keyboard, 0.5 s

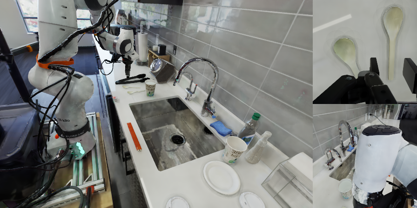R -185 493 1088, -4 98 18, -2 -18 98, 33. Camera 628, 3 56 83, 100 -6 0

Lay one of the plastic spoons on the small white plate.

> a2 w1 q1
